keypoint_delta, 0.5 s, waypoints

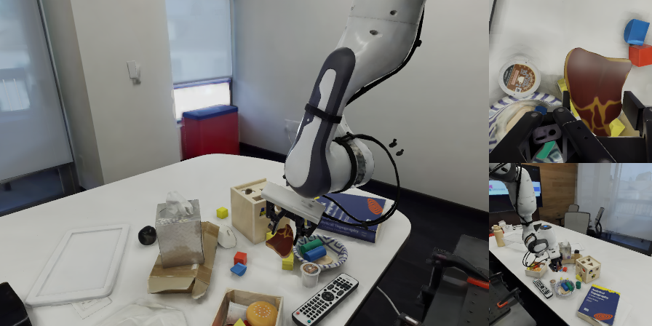R 92 481 716, -21 97 14, -85 -25 46, 55. Camera 599, -1 36 93, 100 2 0

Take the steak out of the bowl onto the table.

R470510487438486492532508484
